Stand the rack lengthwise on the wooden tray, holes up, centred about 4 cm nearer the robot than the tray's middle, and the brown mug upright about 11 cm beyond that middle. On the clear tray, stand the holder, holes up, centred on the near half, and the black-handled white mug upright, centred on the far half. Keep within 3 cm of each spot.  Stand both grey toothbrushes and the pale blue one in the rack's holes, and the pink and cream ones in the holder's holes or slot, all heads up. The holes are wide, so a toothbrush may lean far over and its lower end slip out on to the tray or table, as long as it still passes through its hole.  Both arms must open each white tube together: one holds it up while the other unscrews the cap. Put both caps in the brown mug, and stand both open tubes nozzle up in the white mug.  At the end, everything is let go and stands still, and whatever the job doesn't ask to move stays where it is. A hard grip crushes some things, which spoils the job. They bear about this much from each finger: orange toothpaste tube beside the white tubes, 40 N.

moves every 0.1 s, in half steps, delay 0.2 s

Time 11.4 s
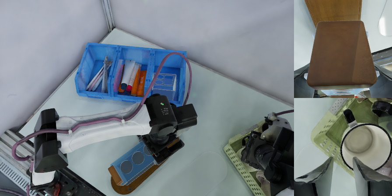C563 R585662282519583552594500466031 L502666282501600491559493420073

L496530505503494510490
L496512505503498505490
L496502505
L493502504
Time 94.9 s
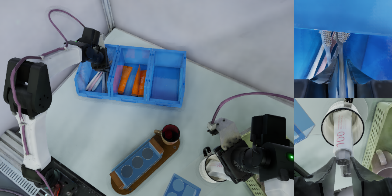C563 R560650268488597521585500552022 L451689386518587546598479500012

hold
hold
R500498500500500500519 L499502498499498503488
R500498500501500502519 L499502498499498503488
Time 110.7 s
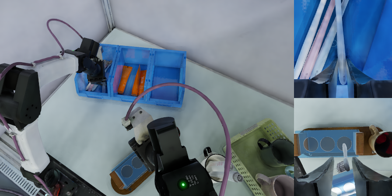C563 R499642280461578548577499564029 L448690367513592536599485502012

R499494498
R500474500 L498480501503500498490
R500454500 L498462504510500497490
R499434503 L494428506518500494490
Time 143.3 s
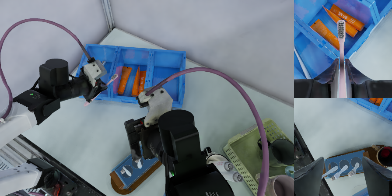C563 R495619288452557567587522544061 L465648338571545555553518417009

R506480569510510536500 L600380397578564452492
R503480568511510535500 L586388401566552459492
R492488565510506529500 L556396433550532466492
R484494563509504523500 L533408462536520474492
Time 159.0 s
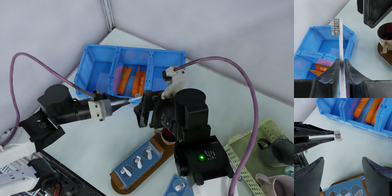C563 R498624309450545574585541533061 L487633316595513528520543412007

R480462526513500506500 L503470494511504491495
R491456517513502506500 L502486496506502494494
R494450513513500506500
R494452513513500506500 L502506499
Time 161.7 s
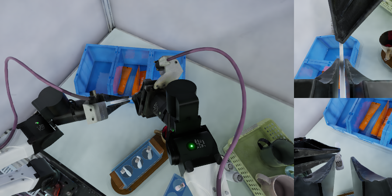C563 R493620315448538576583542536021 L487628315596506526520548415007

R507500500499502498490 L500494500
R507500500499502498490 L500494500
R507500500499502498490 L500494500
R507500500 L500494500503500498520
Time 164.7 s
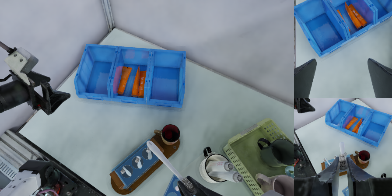C563 R515577252458520588590505542010 L436618322556542571578501438085

R524700465426504460491 L502504499
R519716473417504458491
R516702476431502466491
R513686483448502475491
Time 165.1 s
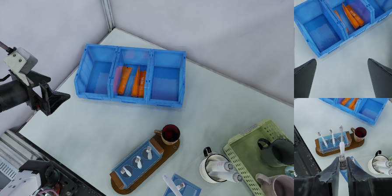C563 R519593242463541583591499541010 L436617321557543570577501436085

R511654487465502484491
R507614491481502491491
R501562502492502495491
R498538508
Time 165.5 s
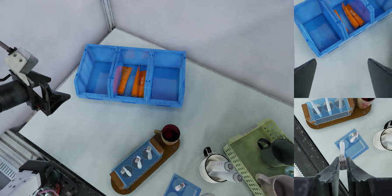C563 R521619240470564570591498541010 L436618321558543570577501436085

R497528511494500497491
R496530509491500496491
R499532505491500496491
R499530503489500497491
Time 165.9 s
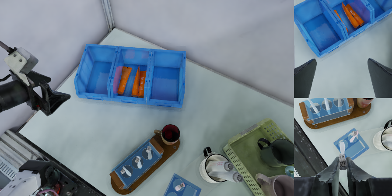C563 R521621240470563572591497541010 L436618321558543570577501436085

R500520500492500498491
R500510500
R499504498
R500502496
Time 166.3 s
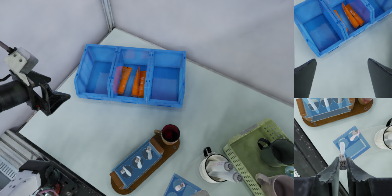C563 R521625241471566569591498541010 L436618321558543570577501436085

hold
hold
hold
hold
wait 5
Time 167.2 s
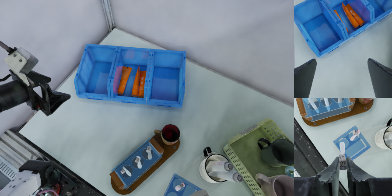C563 R521625241471566569591498541010 L436618321558543570577501436085

R504506502
R507510508502500499491
R505520516496500498491
R500524523495500499491
R496524533492500498491
R494530538489500497491
R493534539486500496491
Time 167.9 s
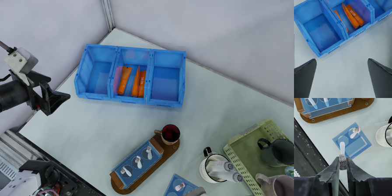C563 R521629241472569566591498541010 L436618322557543570577501436085

R493534539486500496491
R495536531495500499491
R497538523
R500540516
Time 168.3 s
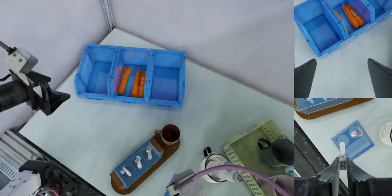C563 R520636245474577558591500541010 L436618322557543570577501436085

R499538514506500503491
R499532514509500504491
R499530514509500504491
R499526514509500504491
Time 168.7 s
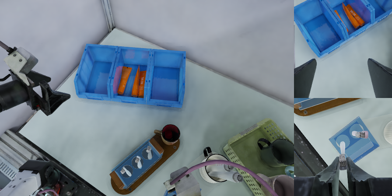C563 R520645245475579556591500541010 L436618322557543570577501436085

R500520516509500504491
R500510516508500502491
R500510512
R502510508
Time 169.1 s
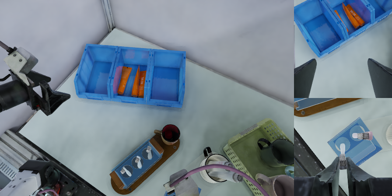C563 R520649245474577558591500541010 L436618322557543570577501436085

R503510505
R503510505
R503510505
R505510504
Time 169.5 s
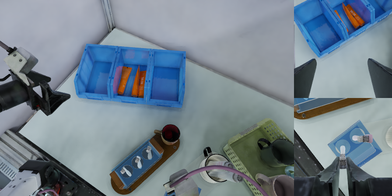C563 R520649246473576559591500542009 L436618322557543570577501436085

R505510501
R504510500
R505510497
R506510494
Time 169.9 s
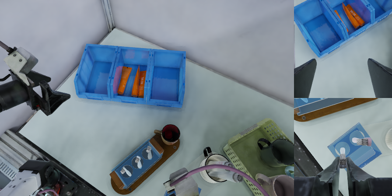C563 R519649247473575560591500541009 L436618322557543570577501436085

R505510492
R507510491
R507510491496500498514
R507510491496500498514
R506510490496500498513
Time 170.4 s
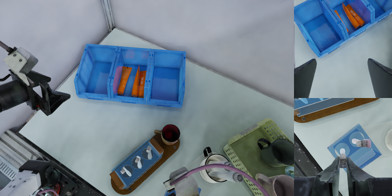C563 R519649248472575560591500541010 L436618322557543570577501436085

R501494497
R497484502
R495482503
R496482505
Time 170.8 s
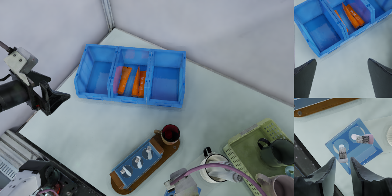C563 R521652246474578557591500541022 L436618322557543570577501436085

R496450505
R496416505
R506394499508504502500
R517400490505508501500
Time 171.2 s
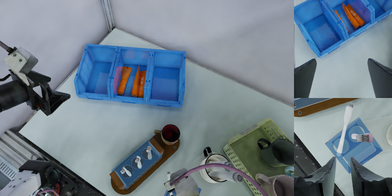C563 R521649246474577558591499541022 L436618322557543570577501436085

R547428465507522500500
R570438450514534501500
R589438438524544502540
R595434437530548503540
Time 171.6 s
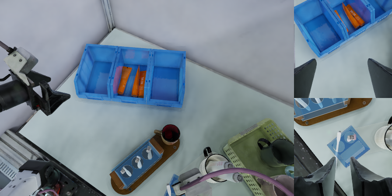C563 R524633246476572565593497537022 L436618322557543570577501436085

R598438442529550506540
R599444447527550507524
R592442448530548508519
R583438449532542507508
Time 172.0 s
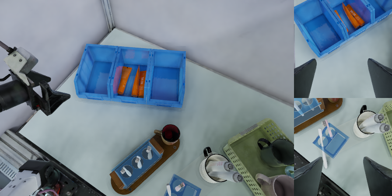C563 R540621235495557582599493510071 L436618322557543570577501436085

R572434453534532506500
R564432458534522503500
R546448480527500503500
R528466504523476503500
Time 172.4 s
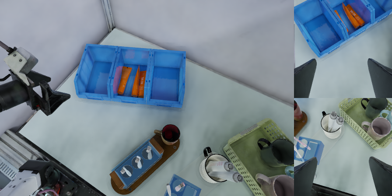C563 R563611222536542583593495463084 L436618322557543570577501436085

R498482529516458504500
R482490532514460504500
R469488525512470500500
R471484517511478498500
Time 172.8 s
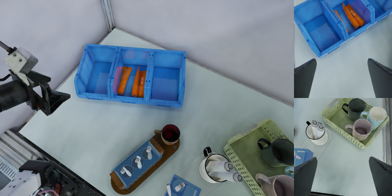C563 R571608219536539585592499461084 L436618322557543570577501436085

R476486514509484499500
R482488513508486502500
R488492512506490503500
R493496509505494504500
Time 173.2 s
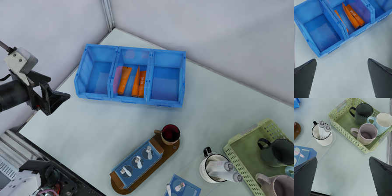C563 R568607221530537588595498469084 L436618322557543570577501436085

R499498505
hold
hold
hold
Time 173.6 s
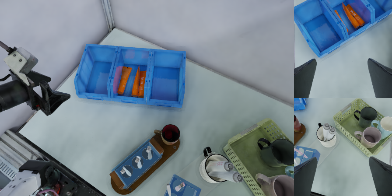C563 R567606222526535590596499473084 L436618322557543570577501436085

hold
hold
hold
hold
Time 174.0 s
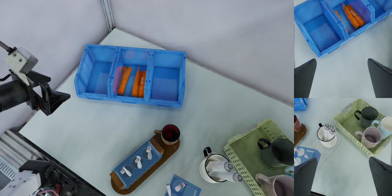C563 R567606222526535590596500473084 L436618322557543570577501436085

hold
hold
hold
hold
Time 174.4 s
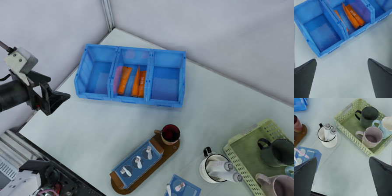C563 R567606222526535590596501472084 L436618322557543570577501436085

hold
hold
hold
hold
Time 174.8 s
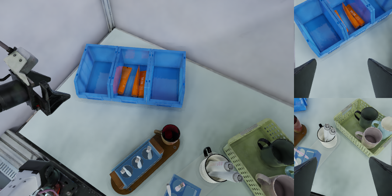C563 R567606222526535590596500472084 L436618322557543570577501436085

hold
hold
hold
hold
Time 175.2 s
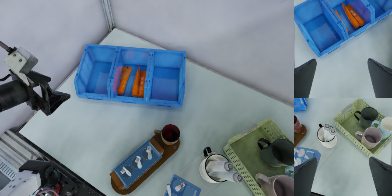C563 R567606222526535590596500472084 L436618322557543570577501436085

done
